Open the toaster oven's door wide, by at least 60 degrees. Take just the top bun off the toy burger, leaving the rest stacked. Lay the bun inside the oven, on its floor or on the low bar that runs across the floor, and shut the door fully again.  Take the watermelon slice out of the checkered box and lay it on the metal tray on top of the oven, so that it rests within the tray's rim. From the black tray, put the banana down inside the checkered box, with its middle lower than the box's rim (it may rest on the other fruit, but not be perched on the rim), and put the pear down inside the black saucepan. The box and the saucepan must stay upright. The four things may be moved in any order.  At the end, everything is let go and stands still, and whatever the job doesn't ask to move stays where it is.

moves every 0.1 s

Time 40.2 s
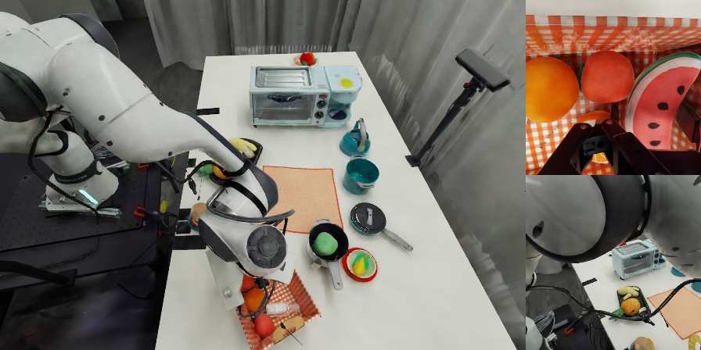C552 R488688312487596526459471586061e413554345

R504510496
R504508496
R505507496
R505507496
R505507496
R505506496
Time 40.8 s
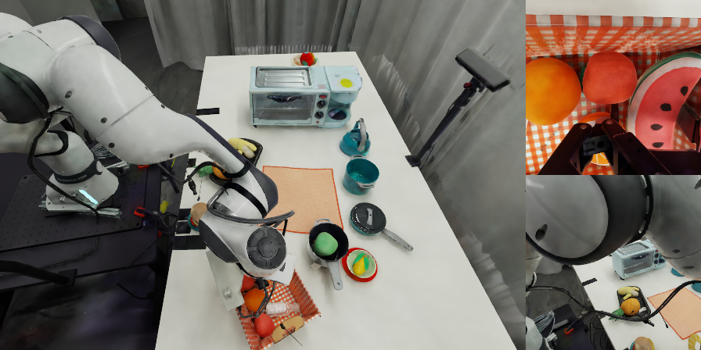C552 R488689311487596526459471586061e413555345

R504505497
R504504497
R504504497
R504504497
R504504497
R504503497
R504503497
R503503497
R503503497
R503503497
R503503497
R503503497
R503503497
R503503497
R503503497
R503503497
R503503497500500499460
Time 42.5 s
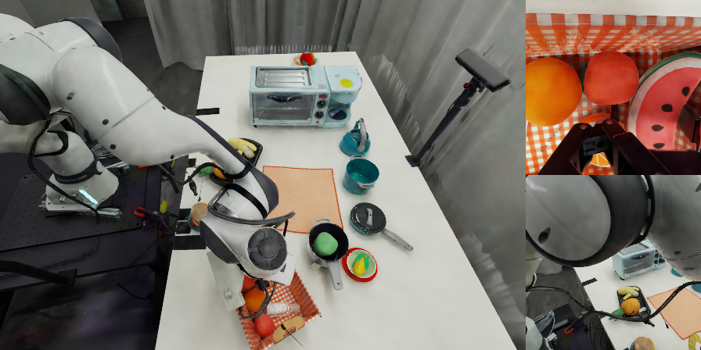C552 R488689311487596526459471586060e414555345

R503503498500500499460
R503503497500500499460
R503505495499500499460
R502505494499500499460
R502505494499500499460
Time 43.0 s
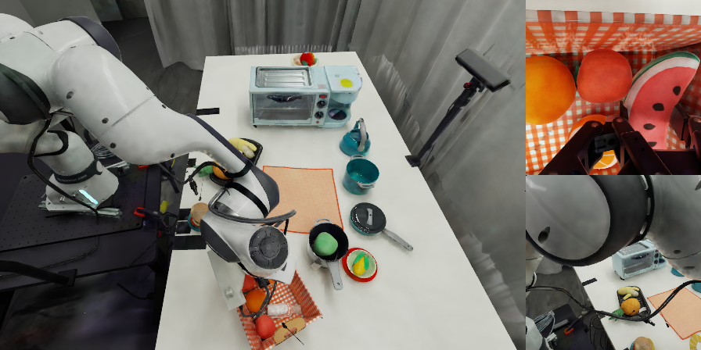C552 R489689312487596526458471586046e414555345

R502505494499500499460
R502505494
R502505494
R502505494
R502505494
R502505494
R502505494
R502505494
R502505494
R502505494
R502505494
R502505494
R502505494
R502505494
R502505494
R502505494
R502505494
R502505494
R502491495
R502477495
R501455497
R498434499
R494417504
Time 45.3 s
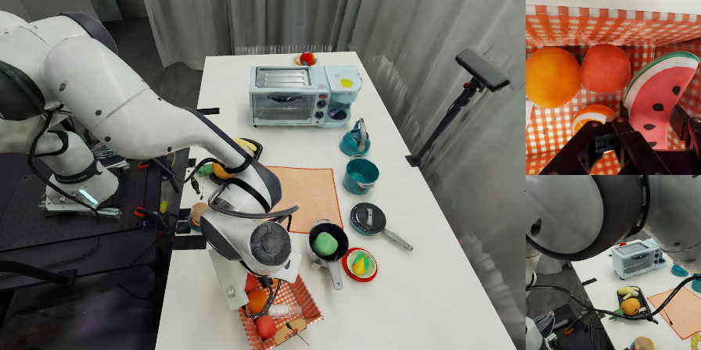C552 R492681311489596525457473586046e412553346

R490429505
R487428508
R487437519500502502490
R487440530499503502490
R490451543498504501490
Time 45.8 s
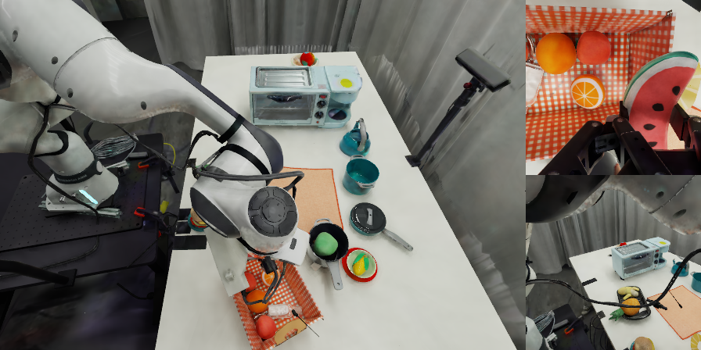C552 R494660313491597524458474587045e405543350

R490460553497504501490
R490469555497504501490
R490475554496504501490
R491479551495504500490
R492480549495505499490
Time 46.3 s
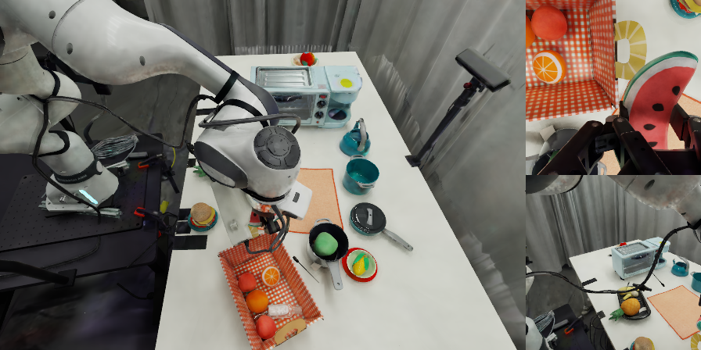C552 R497652332492597522462477590045e401536359

R490483535496504499490
R490482535496504499490
R491482536496504499490
R493481542495505498490
R491483534496504499490
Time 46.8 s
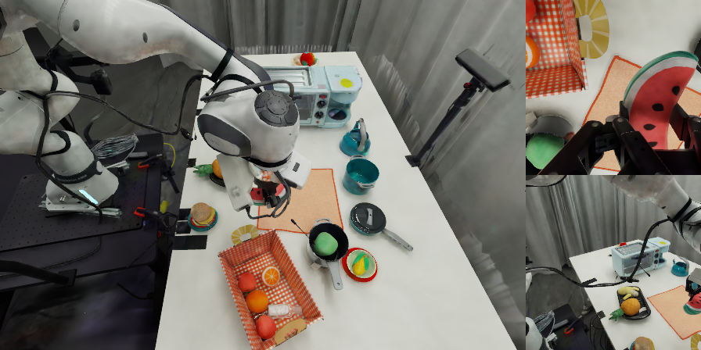C552 R499649346495598518465481592045e398533364

R491482536496504499490
R491482537496504499490
R493481541495505498490
R492484532496504499490
R492483534496504499490
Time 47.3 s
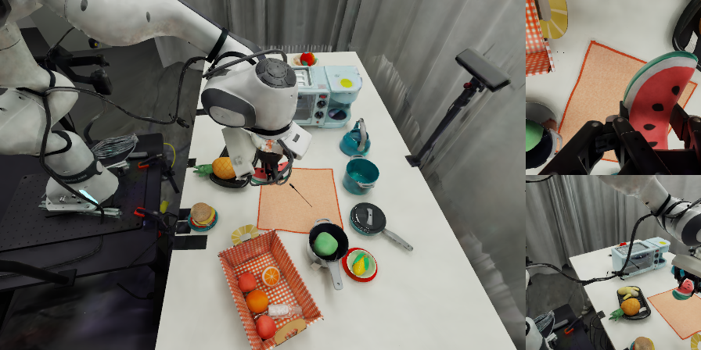C552 R501645361497599515469485594045e395531369

R492483535495504498490
R494482539495505498490
R491485531496504498490
R492484533496504499490
R492484533496504499490
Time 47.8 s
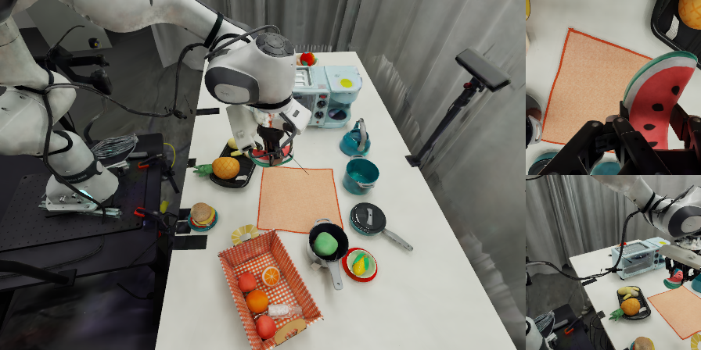C552 R503642374500599512472489595045e393529373

R494483538495505498490
R493485529496504498490
R494484531496504498490
R495483532495504498490
R497482537495505498490
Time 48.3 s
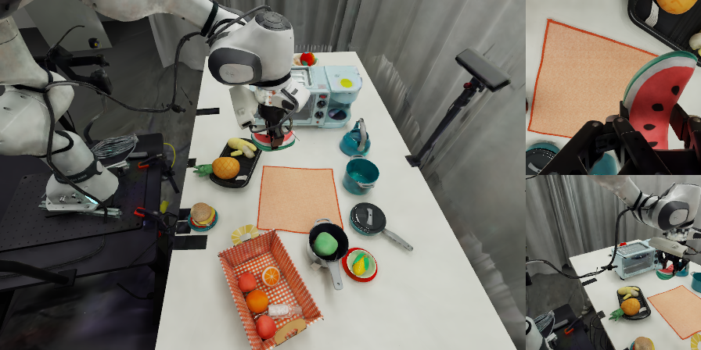C552 R505639388503600508476493597045e392529377

R496484528496504499490
R497483530496504499490
R499483531496504499490
R501482536495505499490
R499484528496504499490
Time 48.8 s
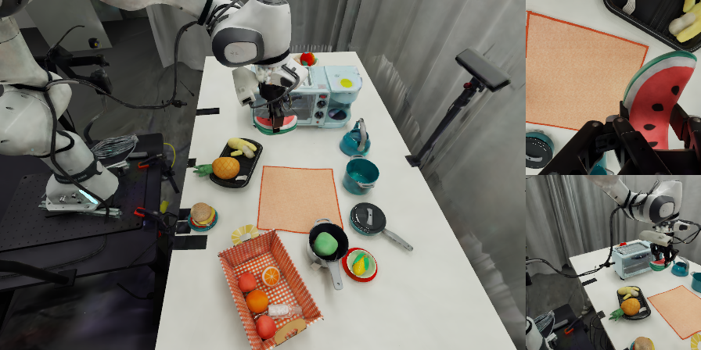C552 R507636402506600504480497598045e392529380

R499485530496504500490
R500486531496504500490
R502486536495505500490
R500489527496504501490
R500489530495504502490
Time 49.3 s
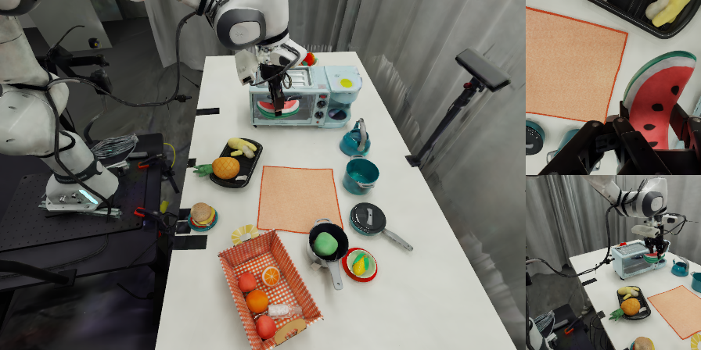C552 R509632416510600501484501599045e393530384

R501489531495504502490
R502488536494505501490
R500490527495504501490
R500491529495504501490
R501491530495505501490
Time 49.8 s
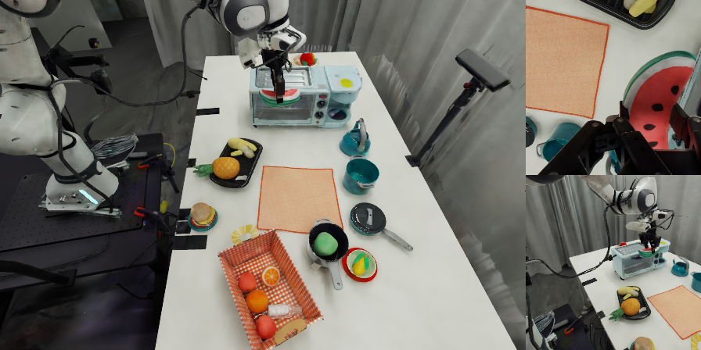C552 R511630429511599497487505599045e397532388

R503491536495505501490
R501492527495504502490
R501493530495504502490
R502494531494505501490
R503494537494506500490
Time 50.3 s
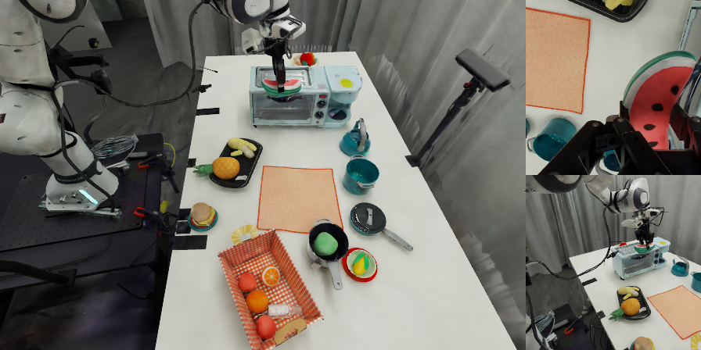C552 R513630443513599493492508599045e401536394

R501494528495504501490
R501495530495504501490
R503495531494505501490
R504494537494505500490
R503494529494504500490
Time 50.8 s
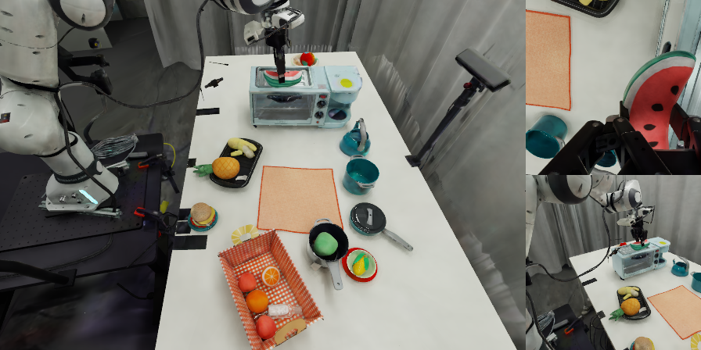C552 R515630457514599489496511599045e406543401

R503495531494504500490
R504494532494505500490
R505494537494506500490
R504493528494505500490
R505496530494504499490
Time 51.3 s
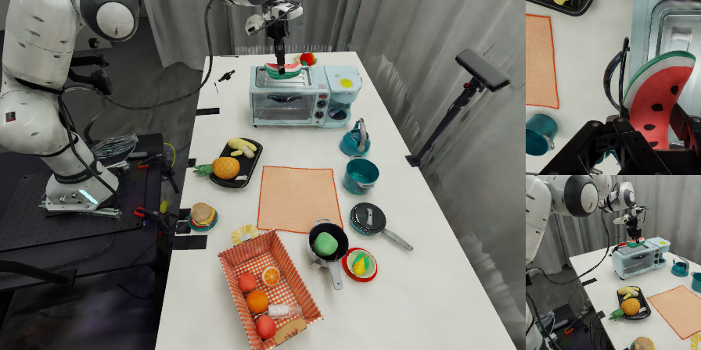C552 R516631471514598486500514599045e411552409

R506498530494504499490
R506498531494504499490
R504504523494504499490
R503508515495503499490
R502510507496502499490
